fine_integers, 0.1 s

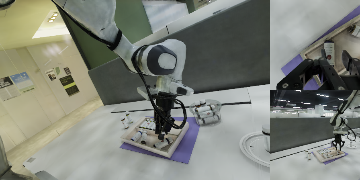R 523 -75 61, -37 36 -86, 71 71 -1, 31. Camera 160 -340 374, 75 61 -24, 51 -78 -38
52320,-7461,6097,-10056,-24303,-2693,3083

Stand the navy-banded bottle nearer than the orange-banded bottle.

52663,-7605,3653,-10118,-24497,-2677,3135
